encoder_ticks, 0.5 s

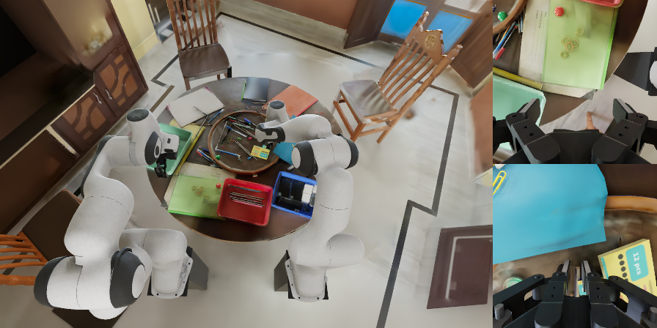R joints 1 38 13 -104 -12 140 103, 633 -156 45, 0 1 -100, -79 61 1, 15. L joints 0 -40 1 -153 -1 112 46, 330 308 309, -1 -2 -100, -100 -2 1, 85. Camera -191 -30 1257, 50 1 -87, 2 -100 1
2063,2480,2194,869,1913,3641,3221,15,2051,1592,2060,309,2037,3321,2567,85

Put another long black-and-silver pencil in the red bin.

2065,2487,2191,868,1911,3650,3223,15,2051,1592,2060,309,2037,3321,2567,85
